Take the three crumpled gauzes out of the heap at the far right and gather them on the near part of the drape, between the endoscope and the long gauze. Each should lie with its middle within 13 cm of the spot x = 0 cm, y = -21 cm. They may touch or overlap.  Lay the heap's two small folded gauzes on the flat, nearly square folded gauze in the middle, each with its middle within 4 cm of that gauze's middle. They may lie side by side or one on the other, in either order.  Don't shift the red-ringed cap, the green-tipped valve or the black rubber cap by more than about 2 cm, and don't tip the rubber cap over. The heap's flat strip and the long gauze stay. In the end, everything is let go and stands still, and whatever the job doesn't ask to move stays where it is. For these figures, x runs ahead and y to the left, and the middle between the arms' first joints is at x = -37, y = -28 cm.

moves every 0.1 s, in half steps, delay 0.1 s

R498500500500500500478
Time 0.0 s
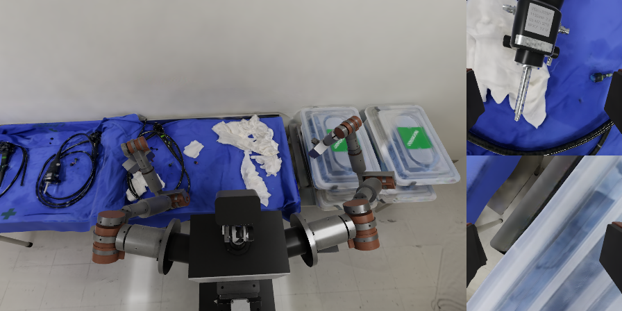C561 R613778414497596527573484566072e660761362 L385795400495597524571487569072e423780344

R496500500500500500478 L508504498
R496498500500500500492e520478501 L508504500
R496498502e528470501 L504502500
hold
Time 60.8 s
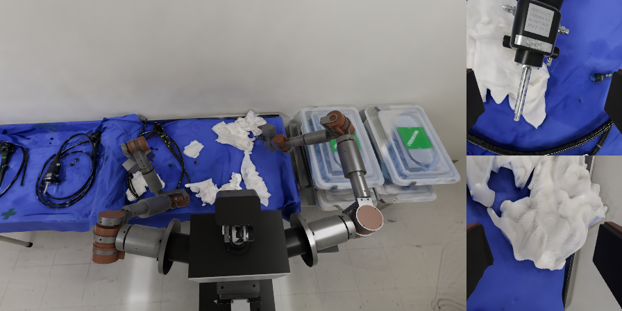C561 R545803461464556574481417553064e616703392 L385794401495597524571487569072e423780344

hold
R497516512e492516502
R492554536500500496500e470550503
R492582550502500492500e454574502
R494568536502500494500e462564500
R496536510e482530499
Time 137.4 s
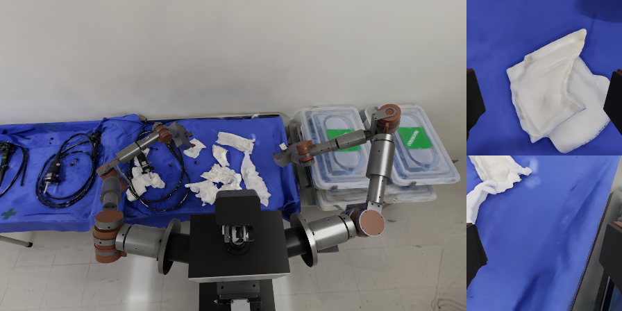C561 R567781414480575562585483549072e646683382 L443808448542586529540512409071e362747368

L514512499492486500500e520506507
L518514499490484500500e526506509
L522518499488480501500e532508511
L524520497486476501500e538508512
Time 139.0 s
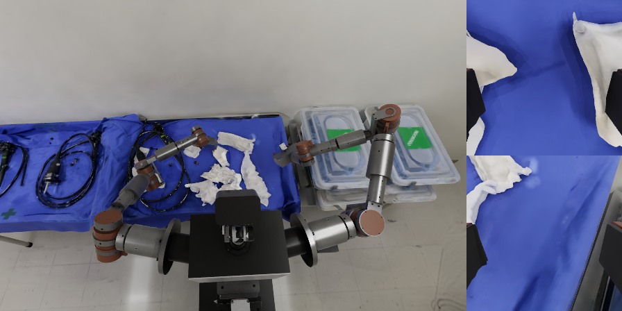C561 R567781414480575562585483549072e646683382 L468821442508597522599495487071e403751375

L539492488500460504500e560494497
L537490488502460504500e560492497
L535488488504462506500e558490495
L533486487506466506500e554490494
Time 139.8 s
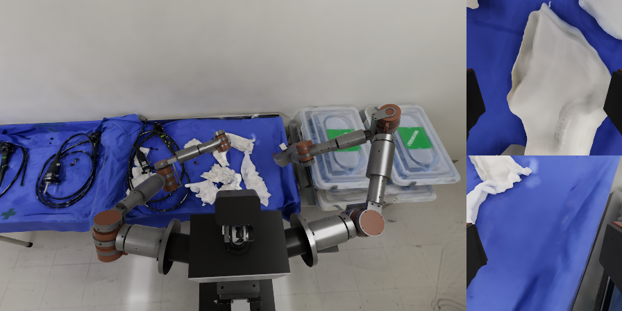C561 R567781414480575562585483549072e646683382 L480816437487595527591500542071e425747374

L518486491506480502500e532490493
L516490495506486502500e524492495
L512492497506490500500e516496495
L506494498502494500500e508498496
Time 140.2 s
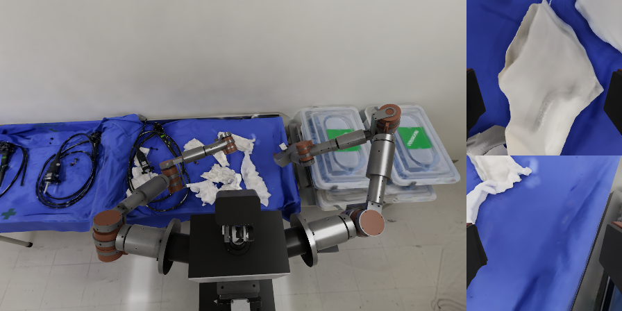C561 R567781414480575562585483549072e646683382 L483813436482594529585500553071e431745372

Le504498498
hold
hold
hold
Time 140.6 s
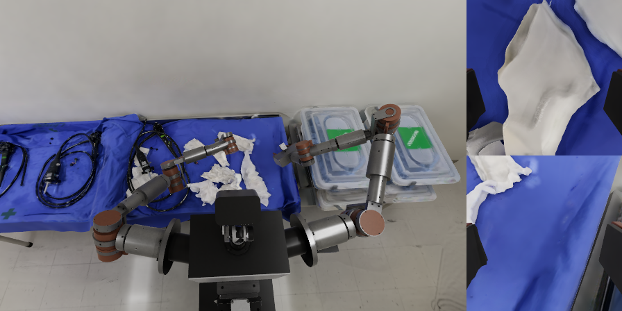C561 R567781414480575562585483549072e646683382 L483813436482594529584500554071e433746371

hold
L498520504508504510500e514506491
L493546514523512529500e541514476
L495544514525514533500e547516470
L502520504511508517500e527508483
L504504496
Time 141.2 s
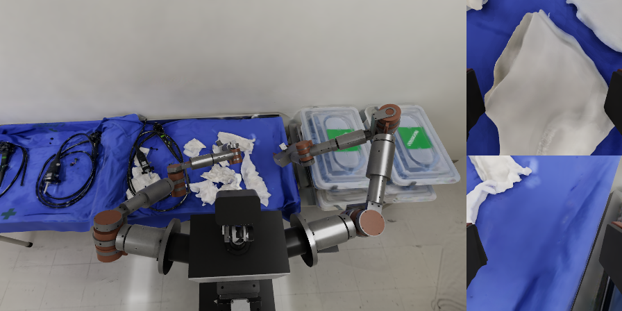C561 R567781414480575562585483549072e646683382 L482820438468585542587509548071e438747368

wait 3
L498502500
L498504500
L500504500
L500506500e505524484
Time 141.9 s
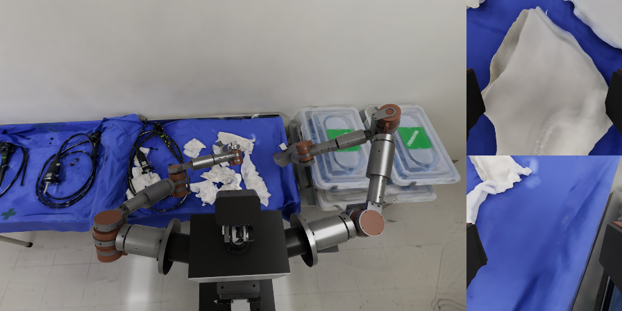C561 R567781414480575562585483549072e646683382 L483820438469585543587508548071e439748367

L498506500e507530480
L500508498
L500506498
L500504498
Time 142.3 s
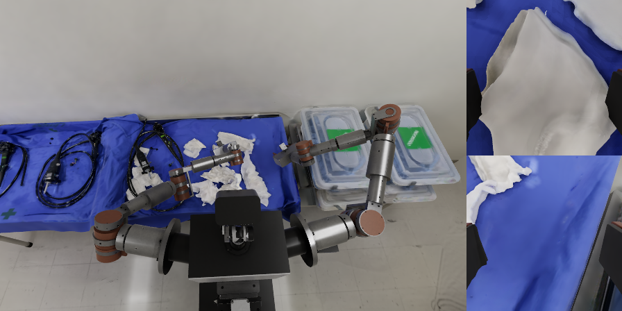C561 R567781414480575562585483549072e646683382 L482821438469585543587508548071e440752365

L500506500e507520484
L500506500e507520482
L500508496
L500506498
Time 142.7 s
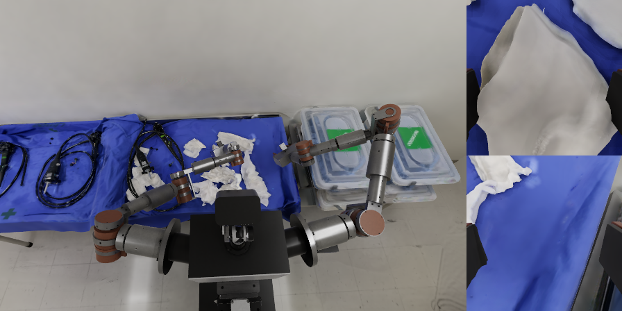C561 R567781414480575562585483549072e646683382 L482822438469585543588508548071e441753363

L500504500
L500504500
hold
L498504500e500512492
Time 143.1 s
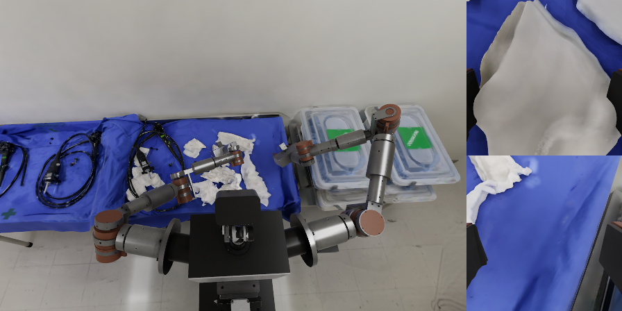C561 R567781414480575562585483549072e646683382 L482823438469585543587508548071e442754363

L500506498e500512492
L500506496
hold
hold
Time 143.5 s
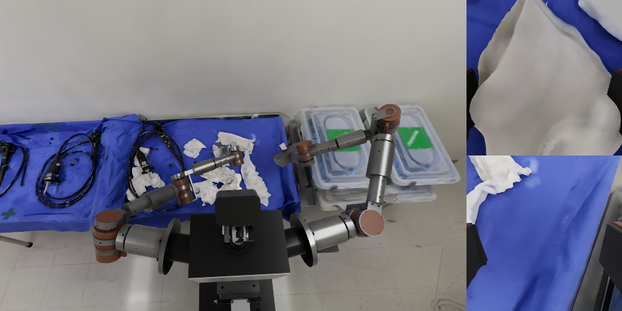C561 R567781414480575562585483549072e646683382 L482823438469585543587508548071e442755362

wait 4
L500502500502500500495
L500500500502500500495
L500500500500500500494
L502500500500500498495
L500500500500500500494
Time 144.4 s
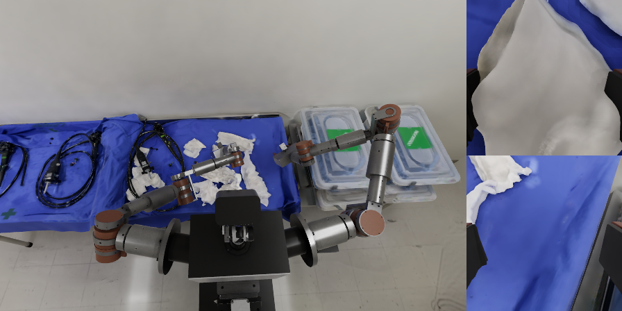C561 R567781414480575562585483549072e646683382 L482824438469584543587508548066e442755361

L500500500500500500495
L500500500500500500494
L500500500500500500507
hold
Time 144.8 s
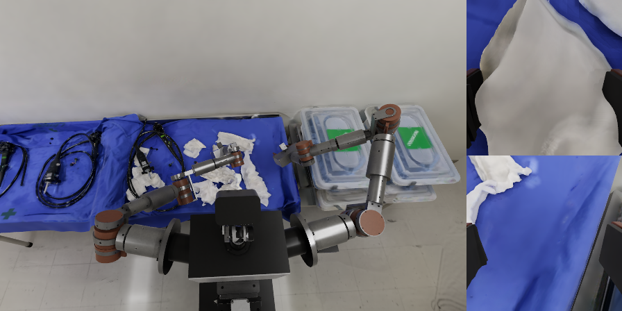C561 R567781414480575562585483549072e646683382 L482824438469584543587508548064e442755362

hold
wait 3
L498492502
L498486502
L496476494
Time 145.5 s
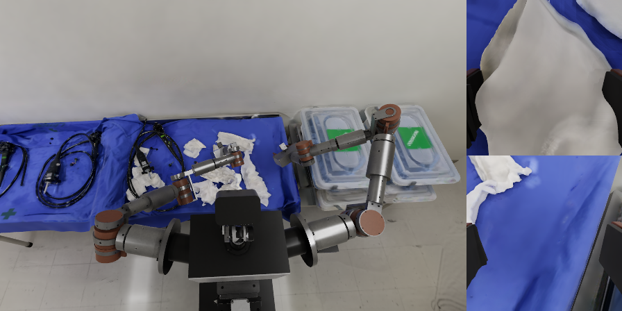C561 R567781414480575562585483549072e646683382 L482823438469585543587508548064e441755362

L493466488
L491454486
L491442486
L496466492
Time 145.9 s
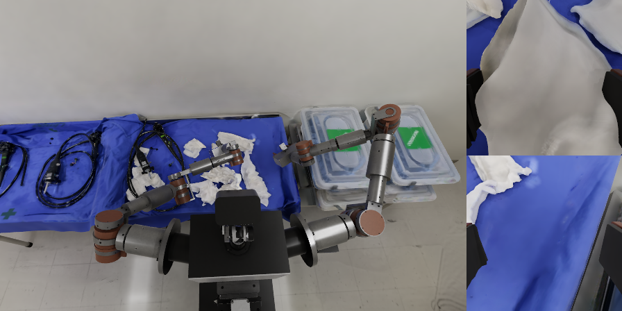C561 R567781414480575562585483549072e646683382 L481812435469584543587508548064e438757363

L498492498
L500500500
hold
hold
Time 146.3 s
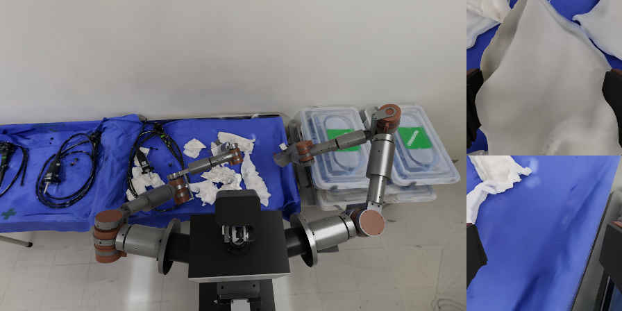C561 R567781414480575562585483549072e646683382 L480811434469584544587507548064e434757365

L475504513500494500500e486498509
L416510540504484498500e439498529
L351512563510474496500e384498547
L319506568512468497500e358490548
L325500554508470498500e368480538
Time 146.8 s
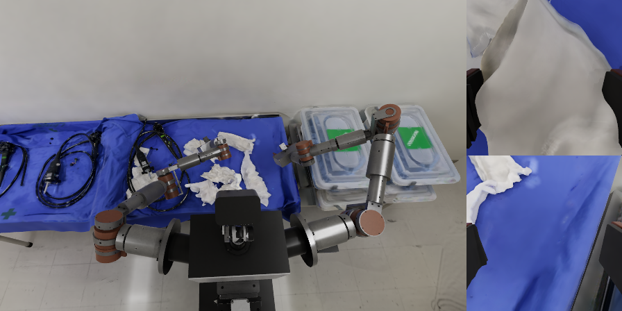C561 R567781414480575562585483549072e646683382 L453814445464583541577502563064e419756370

L382496533506482498500e409484522
L449496514502494500500e460492508
L490500504
hold
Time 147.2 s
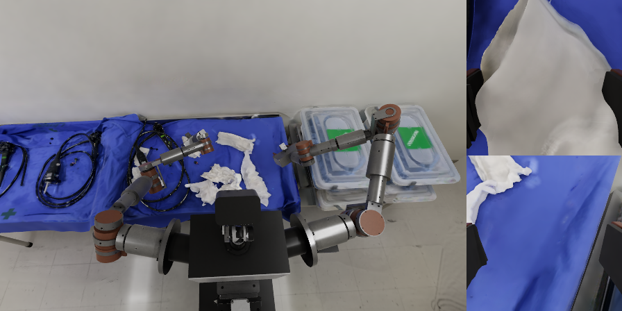C561 R567781414480575562585483549072e646683382 L438813449461583540572500569064e404754374

hold
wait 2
L500512500e500506496
L500536500e504514492
L500540500e504514492
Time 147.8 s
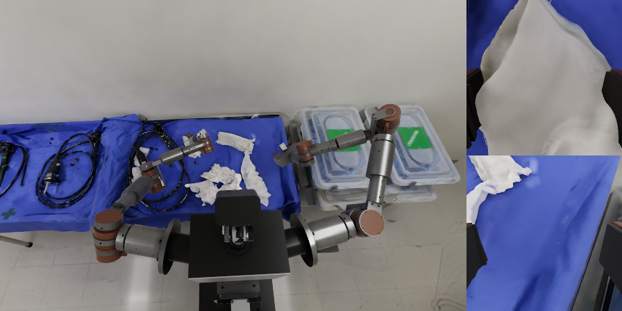C561 R567781414480575562585483549072e646683382 L438816450461583541572500569064e404754374

L500522498e502508496
L500504498
hold
hold
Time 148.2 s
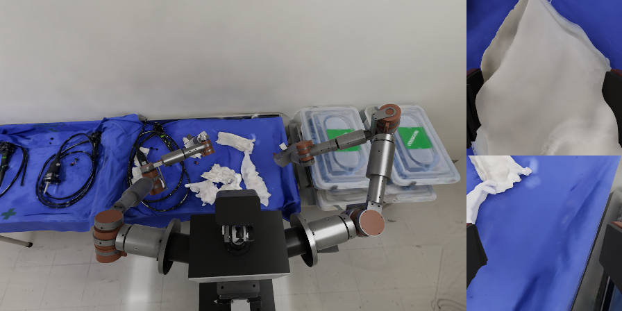C561 R567781414480575562585483549072e646683382 L438818450461583541572500569064e405756373

hold
L500502500502498498514
L500502500502498498508
L500494500
L500484502e513524485
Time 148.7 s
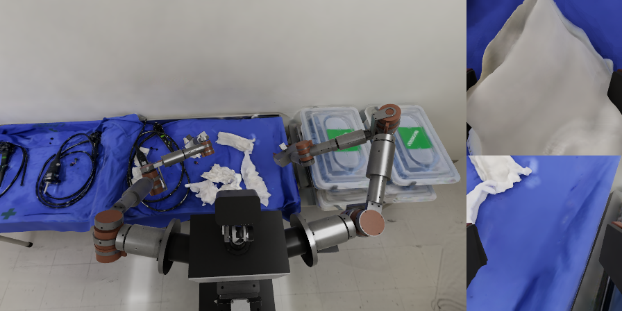C561 R567781414480575562585483549072e646683382 L438819449461583541572500570071e405757372

L500468502e515526483
L502460498
L502444500
L502428502
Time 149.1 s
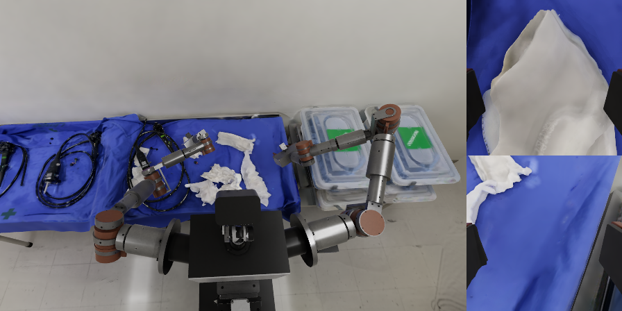C561 R567781414480575562585483549072e646683382 L438810449461583540572500569071e406758371

L502456504
L500490504e506506496
Le506510494
hold
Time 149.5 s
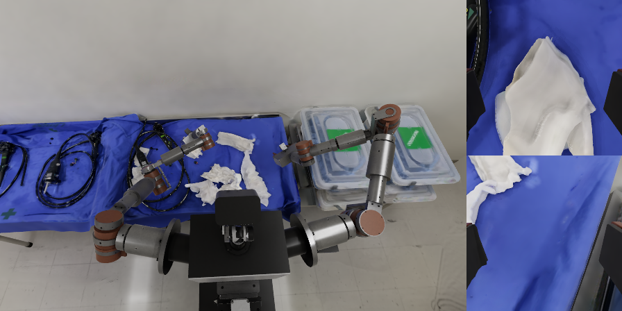C561 R567781414480575562585483549072e646683382 L438804450461583541572499569071e406756372

hold
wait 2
L496496498e494500500
L484488495502498498500e476498503
L468478489e454496504
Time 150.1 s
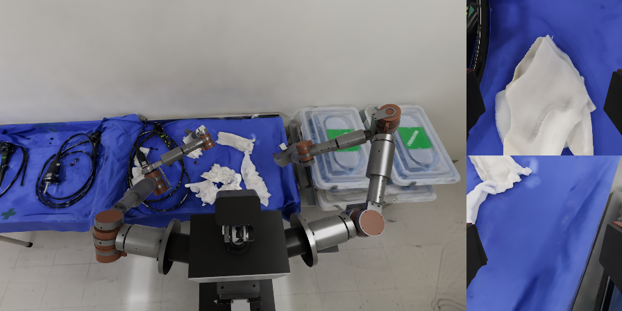C561 R567781414480575562585483549072e646683382 L437803449462583541571498570071e403756372

L453468480504498496500e432494505
L441462469504496496500e416490504
L432460459e406482502
L428460447e400478497
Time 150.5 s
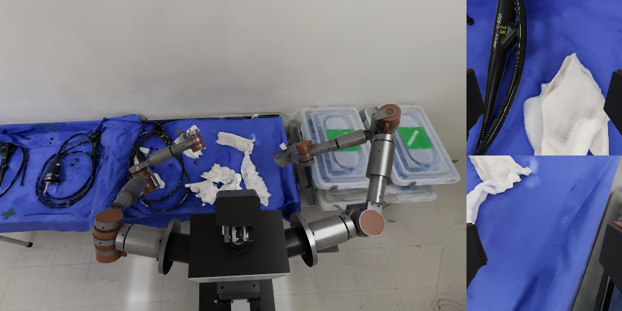C561 R567781414480575562585483549072e646683382 L426796442463583542570495571071e388754373

L425460437e398476491
L427464431500502502500e404474488
L431470429498504504500e413472484
L443474435496504504500e429474485
